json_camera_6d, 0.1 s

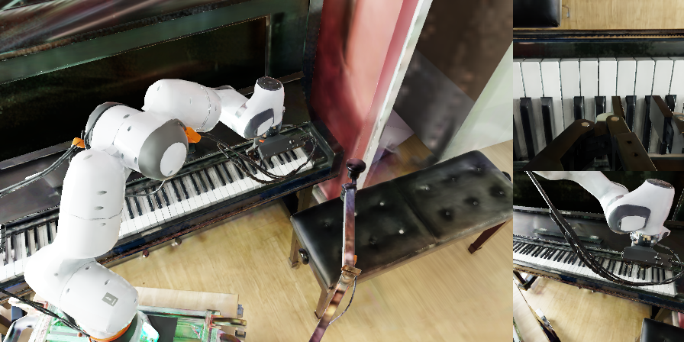R 25 -33 1358, -3 60 80, -91 31 -26, 29. Camera 1173, 0 -60 -80
{"arm": {"position": [0.025, -0.033, 1.358], "rotation": [0.405, 0.740, -0.536, -0.914, 0.308, -0.265], "gripper": 0.029}}

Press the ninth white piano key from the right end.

{"arm": {"position": [0.022, -0.022, 1.349], "rotation": [0.413, 0.722, -0.554, -0.910, 0.320, -0.262], "gripper": 0.071}}
